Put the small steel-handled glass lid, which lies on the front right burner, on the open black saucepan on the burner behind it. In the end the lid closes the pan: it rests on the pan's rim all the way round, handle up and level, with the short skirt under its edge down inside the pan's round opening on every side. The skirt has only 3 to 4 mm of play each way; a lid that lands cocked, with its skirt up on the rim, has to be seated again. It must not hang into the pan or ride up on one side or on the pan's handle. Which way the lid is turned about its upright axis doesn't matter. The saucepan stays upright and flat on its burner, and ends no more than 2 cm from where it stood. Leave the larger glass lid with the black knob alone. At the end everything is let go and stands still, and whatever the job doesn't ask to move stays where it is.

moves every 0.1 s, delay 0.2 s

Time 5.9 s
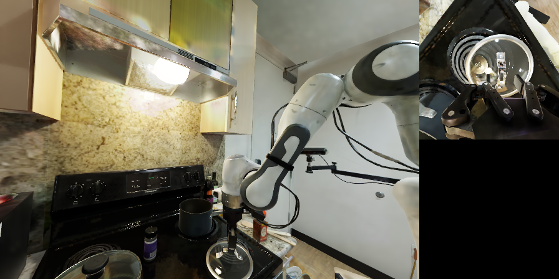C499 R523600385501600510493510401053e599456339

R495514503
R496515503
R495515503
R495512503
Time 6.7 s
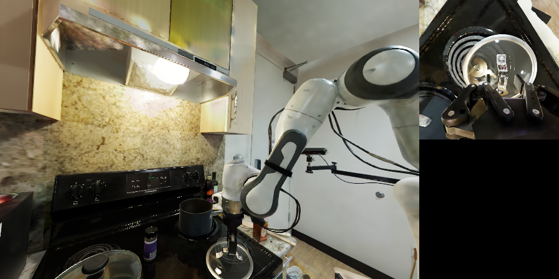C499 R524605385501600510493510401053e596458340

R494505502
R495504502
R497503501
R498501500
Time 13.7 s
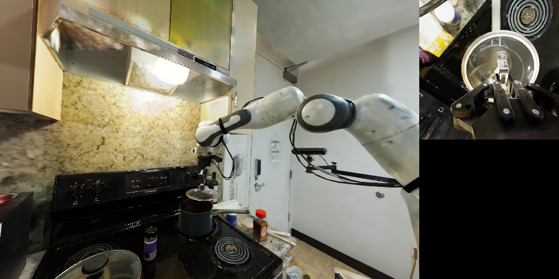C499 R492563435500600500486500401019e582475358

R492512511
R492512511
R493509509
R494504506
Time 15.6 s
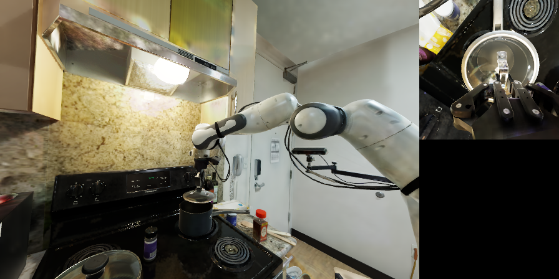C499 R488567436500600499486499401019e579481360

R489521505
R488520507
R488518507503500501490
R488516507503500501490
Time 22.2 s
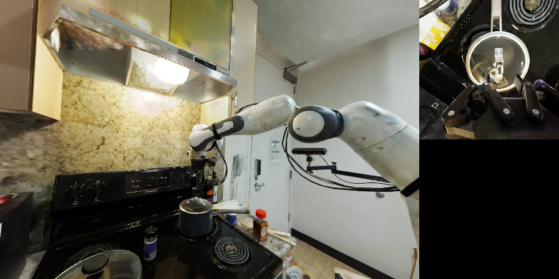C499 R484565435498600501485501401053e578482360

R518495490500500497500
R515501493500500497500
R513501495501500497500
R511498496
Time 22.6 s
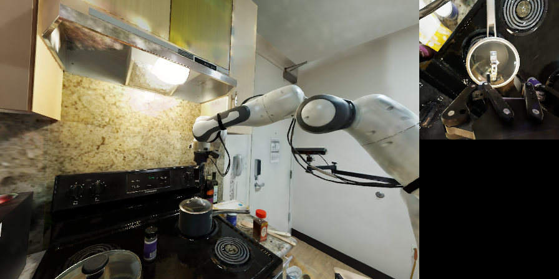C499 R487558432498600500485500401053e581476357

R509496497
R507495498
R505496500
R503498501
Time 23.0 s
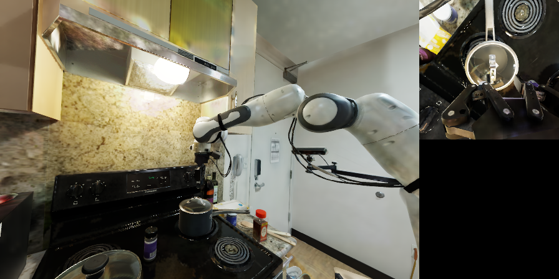C499 R489559431500600500485500401053e582475356

R500501502
R499502502
R498502502
R498502502
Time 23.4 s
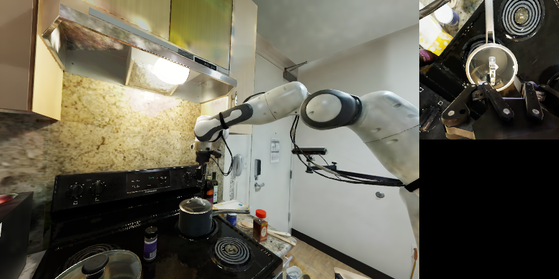C499 R491557431500600501485501401053e583473356

R497501501
R498501501
R498501501
R498501501
R498501501
R498501501
R498501501
R498501501
R498501501
R498501502
R498501502
R498500502
R498500501
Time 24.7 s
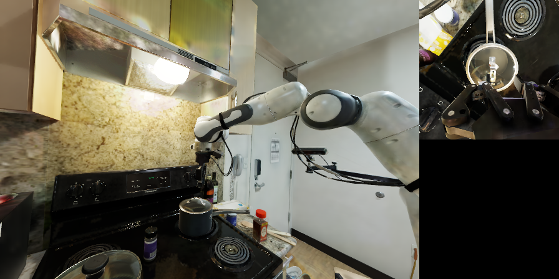C499 R490558431500600501485501401053e583473356

R498499501
hold
hold
hold
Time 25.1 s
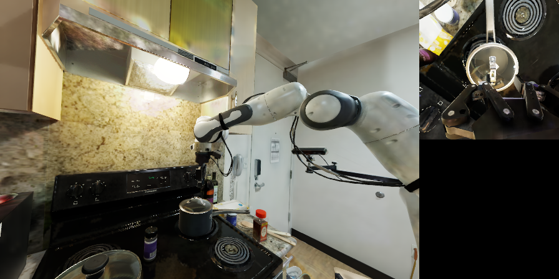C499 R490558431500600501485501401053e583474356

hold
hold
hold
hold
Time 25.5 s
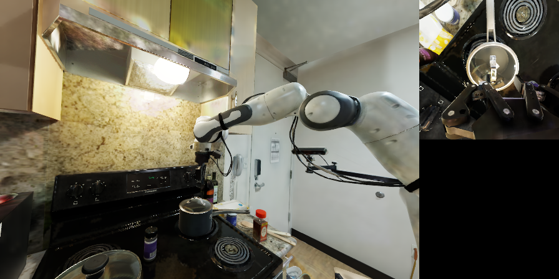C499 R490558431500600501485501401053e583474356

hold
hold
hold
hold
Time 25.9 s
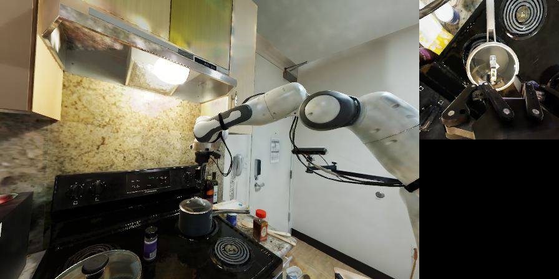C499 R490558431500600501485501401053e582474356

hold
hold
hold
hold
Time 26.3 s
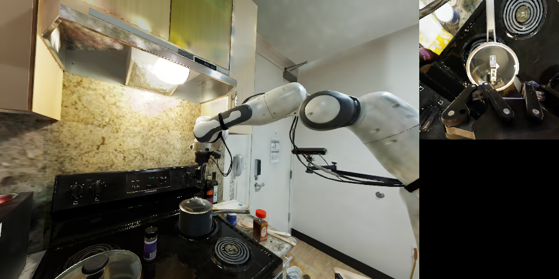C499 R490558431500600501485501401053e582474356

hold
hold
hold
hold
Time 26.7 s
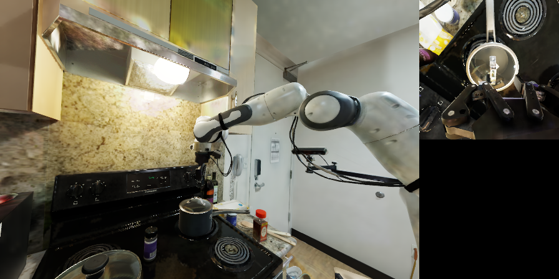C499 R490558431500600501485501401053e582474356

done
